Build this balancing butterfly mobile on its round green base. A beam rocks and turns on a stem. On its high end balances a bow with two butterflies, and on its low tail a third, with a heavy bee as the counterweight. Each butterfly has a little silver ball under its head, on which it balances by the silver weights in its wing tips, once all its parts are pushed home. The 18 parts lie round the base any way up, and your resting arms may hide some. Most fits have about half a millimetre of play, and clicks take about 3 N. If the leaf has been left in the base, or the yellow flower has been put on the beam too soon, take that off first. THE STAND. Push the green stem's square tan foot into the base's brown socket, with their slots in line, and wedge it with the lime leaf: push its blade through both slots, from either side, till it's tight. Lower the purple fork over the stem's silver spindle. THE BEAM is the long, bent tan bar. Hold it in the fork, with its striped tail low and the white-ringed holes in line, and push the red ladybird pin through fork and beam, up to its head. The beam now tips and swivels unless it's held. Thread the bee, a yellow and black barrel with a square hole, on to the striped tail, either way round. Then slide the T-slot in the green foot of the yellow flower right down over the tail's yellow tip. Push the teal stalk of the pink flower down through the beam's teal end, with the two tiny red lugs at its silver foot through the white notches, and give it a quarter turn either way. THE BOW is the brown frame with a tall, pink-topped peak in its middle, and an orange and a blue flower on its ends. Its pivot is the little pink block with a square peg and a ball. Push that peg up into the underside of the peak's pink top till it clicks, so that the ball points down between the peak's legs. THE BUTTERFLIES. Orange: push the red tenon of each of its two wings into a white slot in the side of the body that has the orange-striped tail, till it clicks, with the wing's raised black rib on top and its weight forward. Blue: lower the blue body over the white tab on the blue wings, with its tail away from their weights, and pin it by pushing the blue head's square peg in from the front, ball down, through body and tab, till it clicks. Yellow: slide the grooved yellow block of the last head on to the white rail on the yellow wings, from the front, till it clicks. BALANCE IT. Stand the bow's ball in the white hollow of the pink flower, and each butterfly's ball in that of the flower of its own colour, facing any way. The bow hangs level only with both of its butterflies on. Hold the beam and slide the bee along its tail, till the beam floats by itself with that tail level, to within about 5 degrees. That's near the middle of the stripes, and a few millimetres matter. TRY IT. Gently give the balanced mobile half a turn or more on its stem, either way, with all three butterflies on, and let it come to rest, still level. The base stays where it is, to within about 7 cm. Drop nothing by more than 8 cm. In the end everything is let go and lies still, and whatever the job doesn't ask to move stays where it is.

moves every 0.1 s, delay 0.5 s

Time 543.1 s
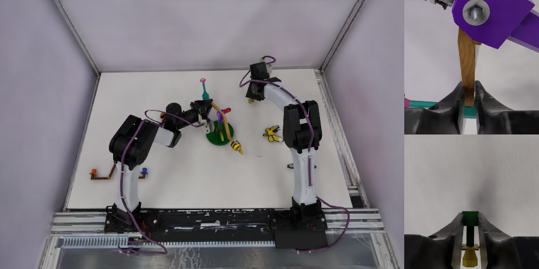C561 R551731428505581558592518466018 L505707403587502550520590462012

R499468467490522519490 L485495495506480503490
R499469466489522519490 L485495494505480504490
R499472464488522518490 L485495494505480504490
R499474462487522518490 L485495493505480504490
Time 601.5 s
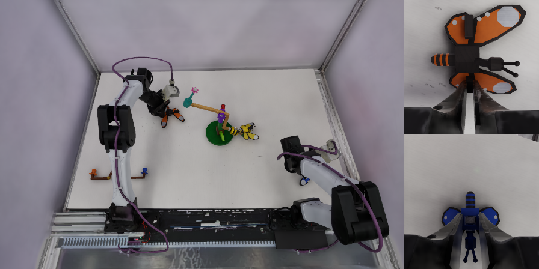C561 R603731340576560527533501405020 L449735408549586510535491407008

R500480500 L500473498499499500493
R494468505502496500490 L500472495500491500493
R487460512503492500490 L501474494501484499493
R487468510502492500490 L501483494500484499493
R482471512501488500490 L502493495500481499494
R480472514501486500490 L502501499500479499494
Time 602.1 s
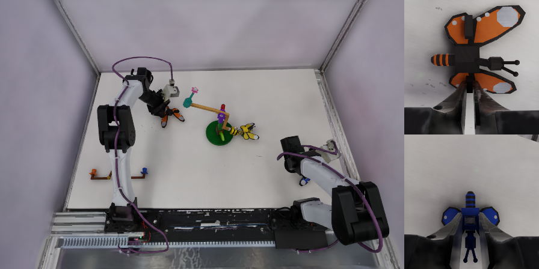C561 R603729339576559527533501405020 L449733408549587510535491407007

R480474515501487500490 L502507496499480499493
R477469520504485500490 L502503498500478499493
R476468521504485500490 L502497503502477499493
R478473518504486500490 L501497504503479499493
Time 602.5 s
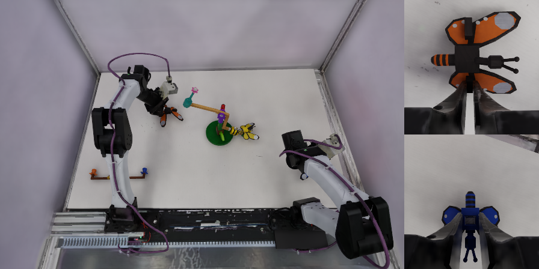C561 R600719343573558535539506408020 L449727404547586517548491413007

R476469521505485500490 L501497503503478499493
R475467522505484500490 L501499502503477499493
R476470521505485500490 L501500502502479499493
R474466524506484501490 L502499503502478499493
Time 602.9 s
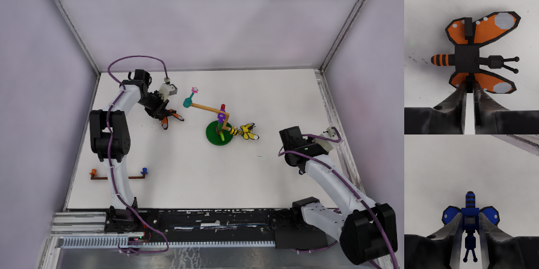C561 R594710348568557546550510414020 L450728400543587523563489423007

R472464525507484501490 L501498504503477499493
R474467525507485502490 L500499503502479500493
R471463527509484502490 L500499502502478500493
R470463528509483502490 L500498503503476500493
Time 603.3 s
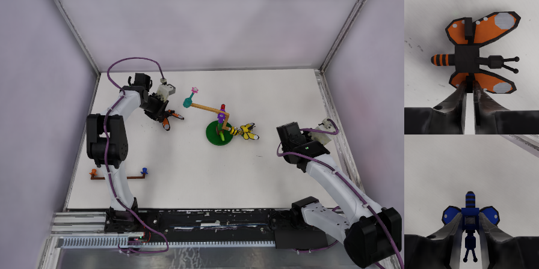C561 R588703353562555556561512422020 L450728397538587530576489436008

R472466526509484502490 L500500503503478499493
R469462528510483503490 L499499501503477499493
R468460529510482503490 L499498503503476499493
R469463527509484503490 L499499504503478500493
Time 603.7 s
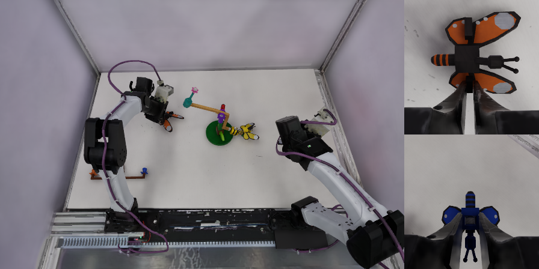C561 R583695357554553565570514430020 L450728395531588537587490451007

R467461529510483503490 L499499502503476500493
R467463529509482502490 L499499502503475500493
R471471526508485502490 L498500502503478500493
R472470525508485502490 L498499502503476500493
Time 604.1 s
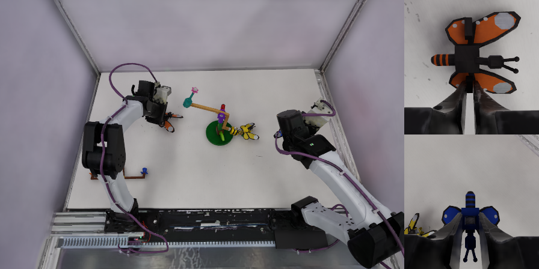C561 R578686362545549575578518441020 L450728392523588542594490469007

R473471523508487502490 L498499502504475500493
R476475520507489502490 L497500502503479500493
R478477518507490503490 L498501501503477500493
R480481516507492503490 L497502501504474500493
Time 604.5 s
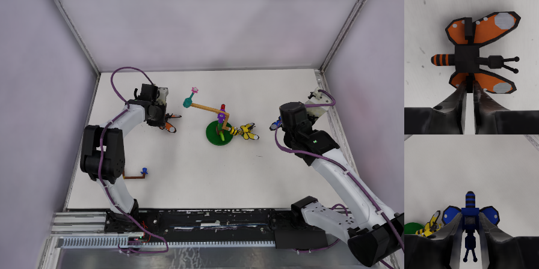C561 R573679367536546581584521451020 L451727390516588544598490485007

R482484514506493503490 L496508501503478500493
R484485513506494503490 L497510504503484501493
R485486512506495503490 L496511509504490501493
R486486512506496503490 L496511511504493501493
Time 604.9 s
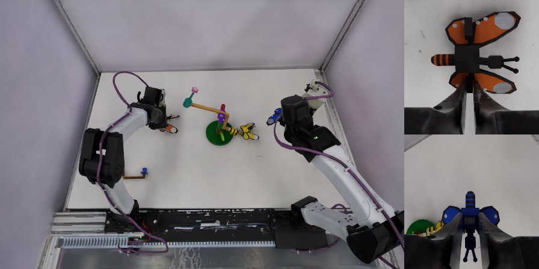C561 R569675370529544585588522458020 L451727388506588547599490505007

R487486512506496503490 L497514510503495501493
R487486512506496503490 L498515509502496501493
R488487510505496503490 L498515509502497502493
R491490507504497502490 L497515508502497502493
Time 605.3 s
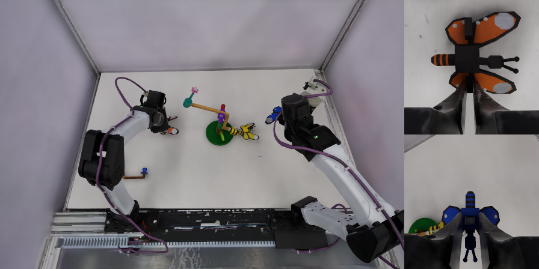C561 R568674371528544585589522460020 L451729386501588548598490517008

R495494504503499502490 L497514507501497502493
R498498502 L497513507500497502493
L497512507500497502493
R501502499 L497512507500497502493
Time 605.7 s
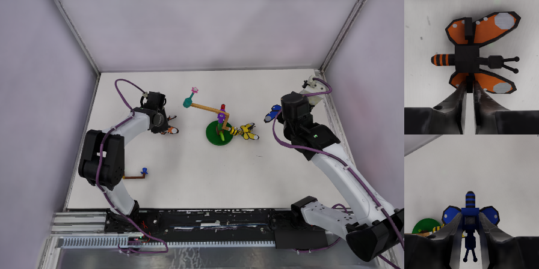C561 R566672373524542588590525463020 L451730386500587550598489518008

R501503499 L497511508500498502493
R501503499 L498510507
R501503499 L498506505
R501503499 L499500505
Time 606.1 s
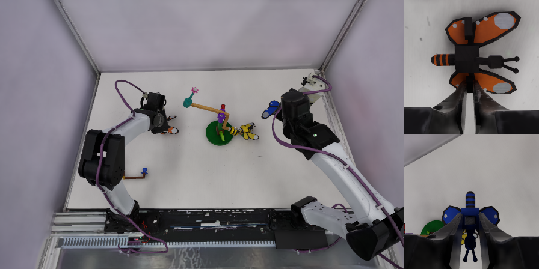C561 R565670374523540589590527465020 L451730386500587550598489519008

R501503499 L500497504
R501503499 L500497503
R501503499 L500497502
R501503499 L500497502
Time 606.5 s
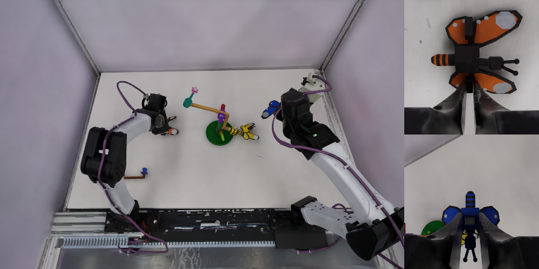C561 R565670374523540589590527465020 L450734387498587548598491520008

R501503499 L501498502
R501503499 L501498501
R501502499 L501498501
R501503499
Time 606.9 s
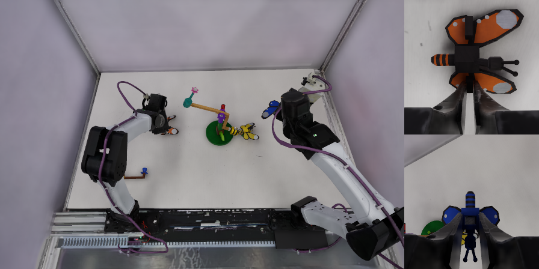C561 R565670374523540589589527465020 L450734388498587550597491520008

R501503499
R501503499
R501502499
R501502499
R501502499
R501502499
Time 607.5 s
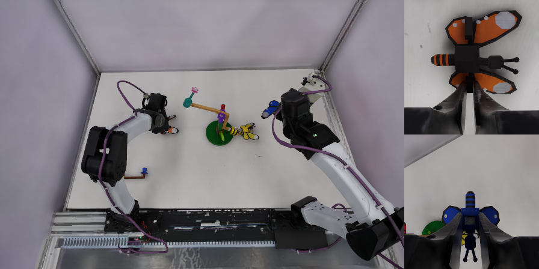C561 R565670374523540589589527465020 L451733388498586550597491520008

R501502499
hold
hold
hold
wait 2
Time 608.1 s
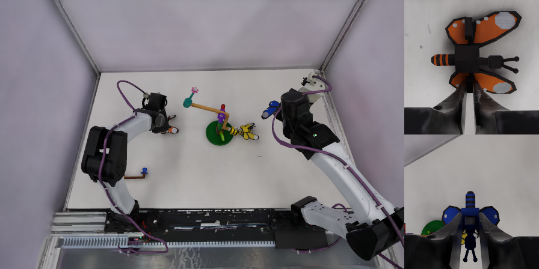C561 R565670374523540589589527465020 L451733388498586550597491520008

hold
L500503500
L500506500501500500493
L501507500
L501509500
L500509499
L499509498
L499508497
L499508496
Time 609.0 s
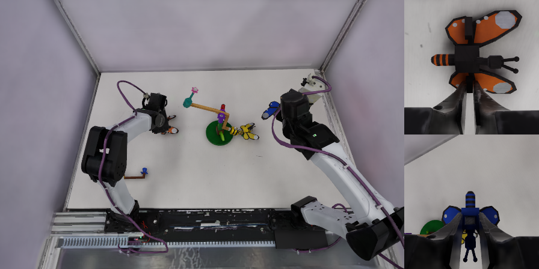C561 R565671374523540588589527464020 L451733388498586550597491520008

L499508496
L499508496
L499508496
L499506498
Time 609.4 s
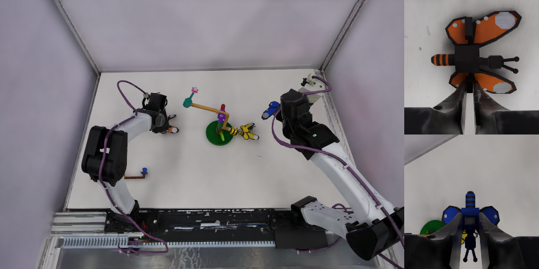C561 R565671374523540588590527464020 L451733389498586551597490520008

L500503499
hold
hold
hold
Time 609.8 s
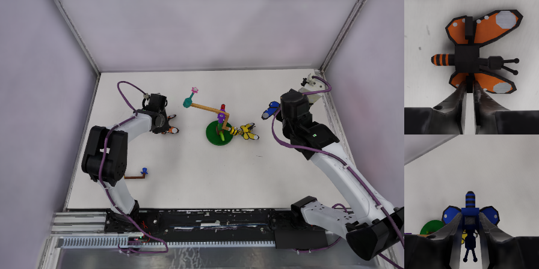C561 R565671374523540588590527464020 L450735388498586551597490520008

L500500500500499501514
L500500500500500501514
L500500500500500501513
hold
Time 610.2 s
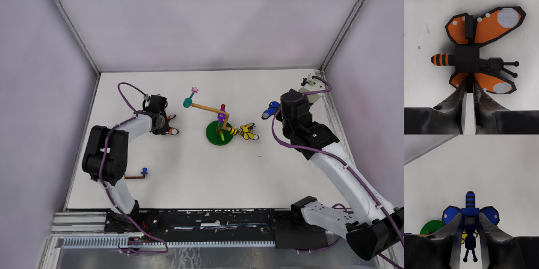C561 R565671374523540588590527464020 L450735388498586551597491520008

hold
hold
hold
L500489493
L501478487500500499500
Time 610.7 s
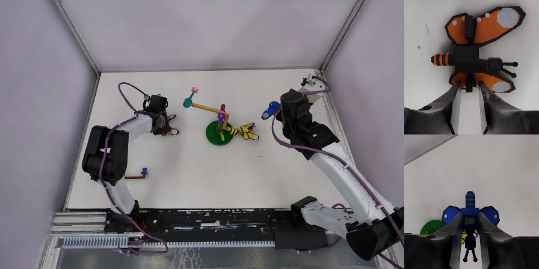C561 R565671374523540588590527464020 L451735388497586551597491520021

L491475476496500499507
L480471468493500498507
L474474465490500498506
L469483460486500498500
L467490456483502499500
L469492455482503498500
L469490453482504498500
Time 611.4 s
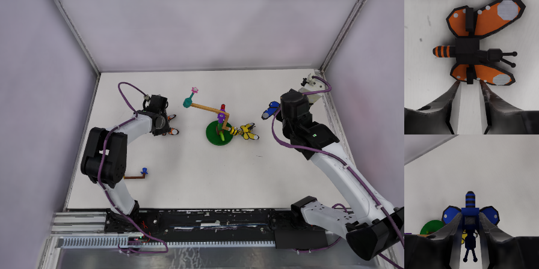C561 R565671374523540588590527464020 L450731385497587549598492520027

L469488453482504497500
L470487454483504497500
L470486454483504496500
L471485455483504496500
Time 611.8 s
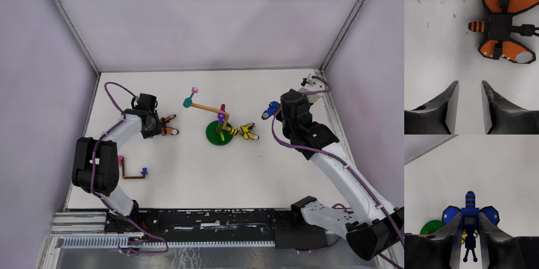C561 R565671374523540588590527464020 L440727376495592539597495524027

L472484456484504496500
L473482457484504496500
L472480459485504496500
L473479461486504496500
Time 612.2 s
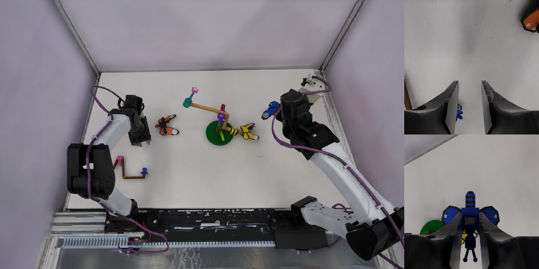C561 R565671374523540588590527464020 L429726364495598522597499526027

L476482464488504496500
L481485467489504496500
L485487472491504496500
L487488476492504496500
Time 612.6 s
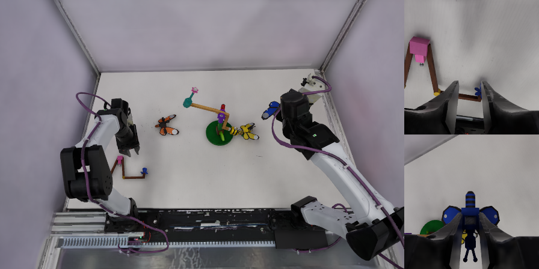C561 R565671374523540588590527464020 L420725354496600508596502526027

L492488482495503497500
L496493487497503497500
L500497491498502497500
L500500492499502497500
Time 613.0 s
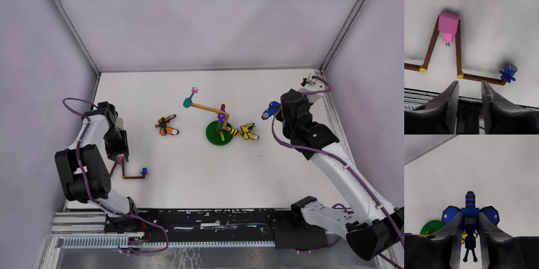C561 R565671374523540588589527464020 L413724346497600496597504525027

L500503492499501497500
L501506492
L501507492498500497500
L501505493
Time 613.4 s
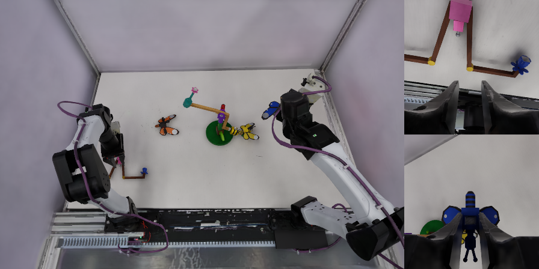C561 R565671374523540588589527464020 L411723343498600493597503523027

L501503493
L501502492498500497500
L502501491497500497500
L502501491497500497500
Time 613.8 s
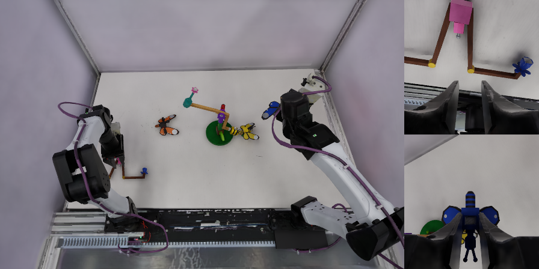C561 R565671374523540588589527464020 L410725343498600494597503523027

L502500491497500497500
L502500491497501497500
L502499493498501498500
L503499494
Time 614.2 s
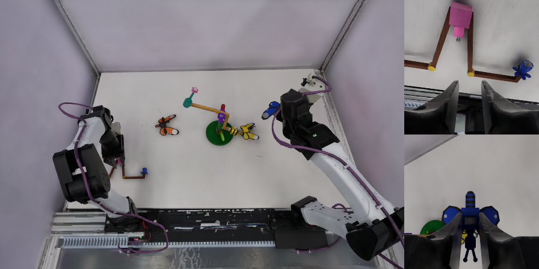C561 R565671374523540588589527464020 L410725343498600494597503523027

L503499497
L502499498
L501498500
L501498501
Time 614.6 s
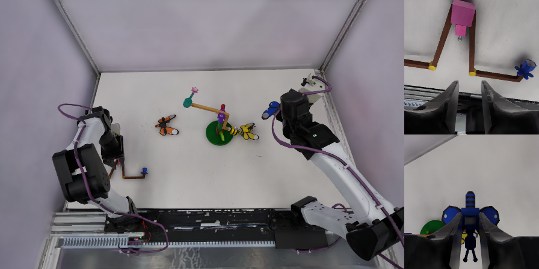C561 R565671374523540588589527464021 L410726341499600493597503523027

L500498501
L500498502
L500499502
L500499502
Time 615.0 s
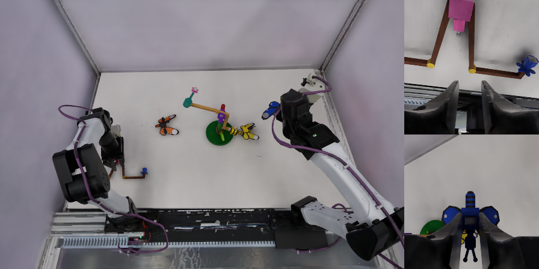C561 R565671374523540588589527464020 L410726340500600491598502522027

L500499501
L500499501
L500499501
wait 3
L500510500499500500500
L501517500498500500500
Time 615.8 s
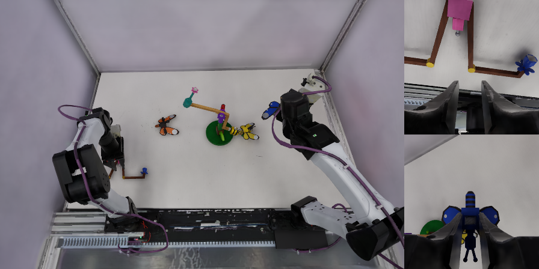C561 R565671374523540588589527464021 L411725341500600492598502522027

L501522500497500500500
L501523501497500500500
L500518502
L500516502
L499514503
L499516502
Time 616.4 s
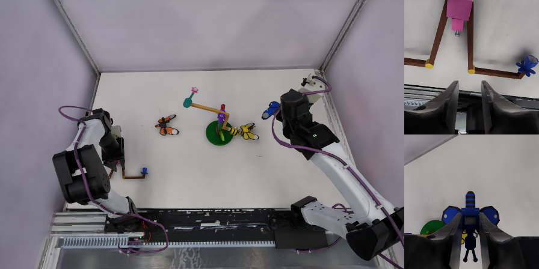C561 R565671374523540588589527464020 L411728340500600491598502522027

L500517501
L500516500
L500515501
L499512501
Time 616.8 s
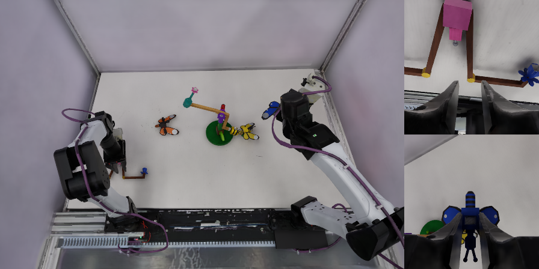C561 R565671374523540588589527464020 L411732340500600491598502522027

L499510501
L500508501
L500507500
L500506500
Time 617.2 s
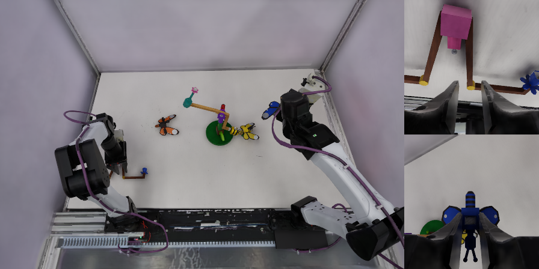C561 R565671374523540588589527464020 L411734340500600490598502522027

L500506499
L500505499
L500503500
hold
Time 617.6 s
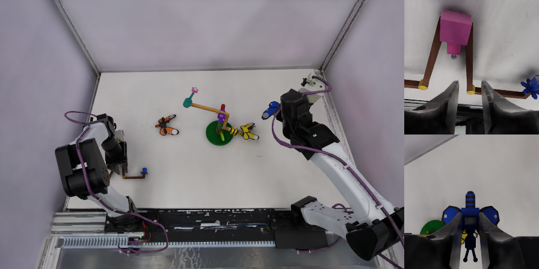C561 R565671374523540588589527464020 L411735340500600491598502522027

hold
L500500500500500500473
L500500500500500500473
L500500500500500500481
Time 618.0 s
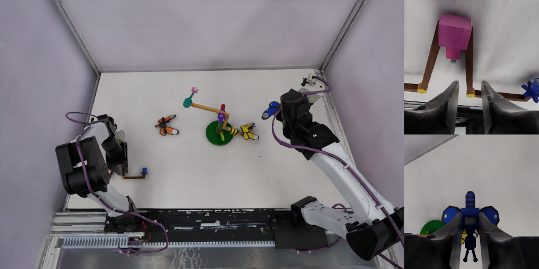C561 R565671374523540588589527464020 L411737340501599489598502522027

L500500500500500500494
L500500500500500500494
L500500500500500500494
hold
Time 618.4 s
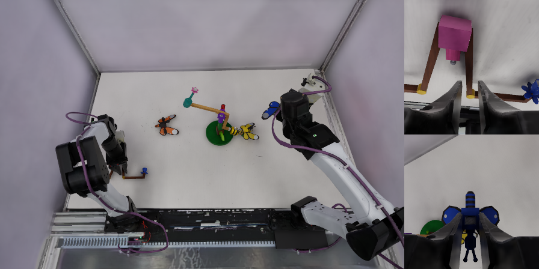C561 R565671374523540588589527464020 L411737340500599489597502522007

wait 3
L501486500
L501472500
L510463505506504496494
L519456513513508492494
L526456519520512489494
L532459521522515486494
L533462522522516485494
L534463523522517484494
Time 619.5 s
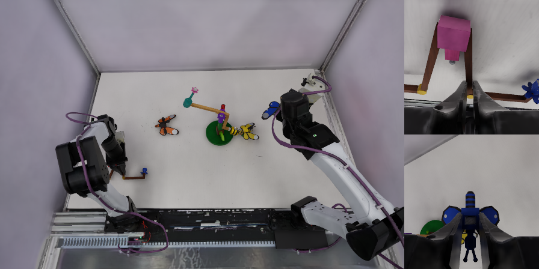C561 R565671374523540588589527464020 L411734339501599488597502522007

L534462525523517484494
L535461526525517484494
L535460527526517484494
L536459528527517484494
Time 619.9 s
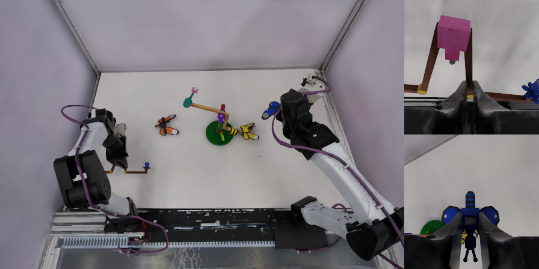C561 R565671374523540588589527464020 L418725343509599505599490513007

L536458530528518484494
L536457531529518484494
L536455532530518484494
L536453532531518484494
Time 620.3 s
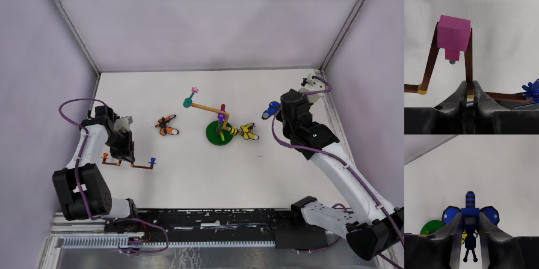C561 R565671374523540588589527464020 L428717348526595520597475496007

L537451532531518483494
L538450532532518483494
L538449531532518483494
L538448531533518483494
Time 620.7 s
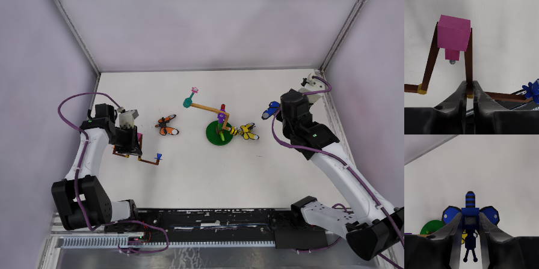C561 R565671374523540588589527464020 L436711352539587531592466481007

L538448529533519483494
L538448527533519483494
L538449525532519483494
L539449522532519483494
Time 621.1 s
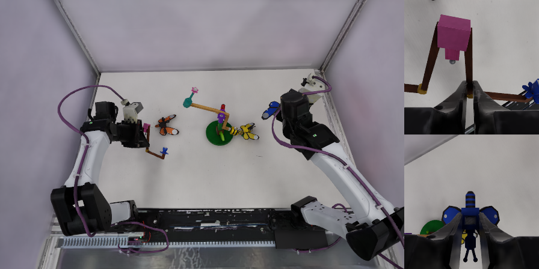C561 R565671374523540588589527464020 L445702359556572542582459461007

L538450520531518482494
L538450519530518482494
L537449519530518482494
L537449519530519483494
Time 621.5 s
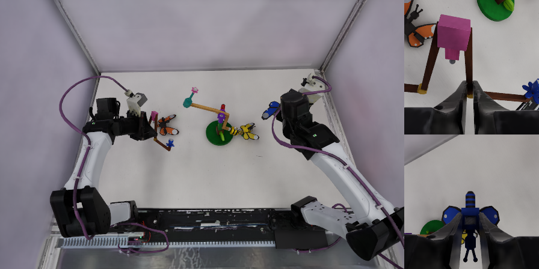C561 R565671374523540588589527464020 L453694366568556547572460444007

L535452517529518483494
L533454515529518484494
L531458512526515486494
L529461510524513488494
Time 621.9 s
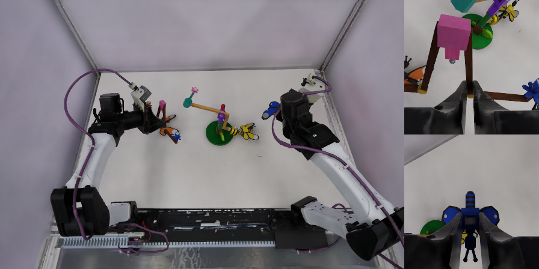C561 R565671374523540588589527464020 L462686371580535548559465427007

L525466507521511491494
L518472503517508493494
L514479502513505496494
L512482501511504497494
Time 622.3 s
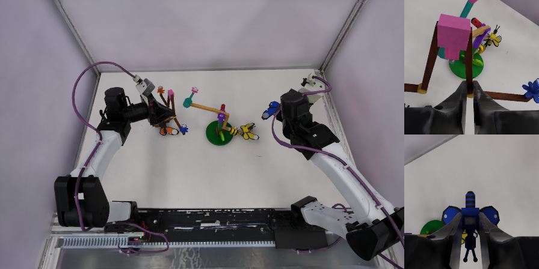C561 R565671374523540588589527464020 L471678377590515542544472415007

L512486501509503498494
L511489503508502499494
L510489504507501499494
L510488505508500499494
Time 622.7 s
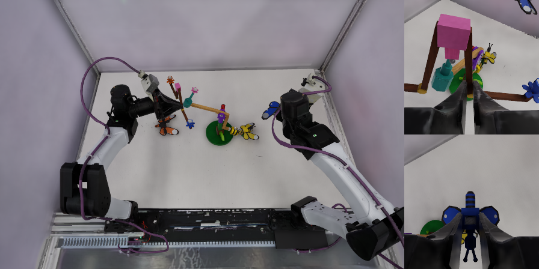C561 R565671374523540588589527464020 L477674380593504537537479409007

L509487506508500499494
L506485507508499499494
L503484506508499499494
L501482506509499499494
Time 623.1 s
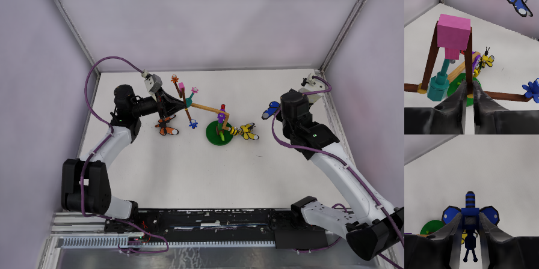C561 R565671374523540588589527464020 L481674379594503533533480408007

L501482505509499499494
L501482505509499499494
L501482505509499498494
L501482504508499499494
